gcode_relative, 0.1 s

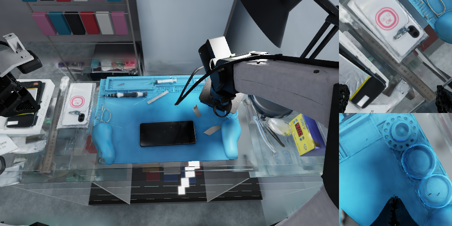R 374 -168 42, 32 -19 -93, -48 -88 1, 3. L 327 325 156, 19 -19 -96, -70 -71 0, 86. Camera 54 -2 561, 48 -3 -87, -3 -100 2

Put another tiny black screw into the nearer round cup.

T1 G91 G1 X-4.0 Y-6.7 Z-0.5 A0.4 B0.4 C-0.2 S1.1
T2 G91 G1 X0.0 Y0.0 Z0.0 A0.0 B0.0 C0.0 S86.0
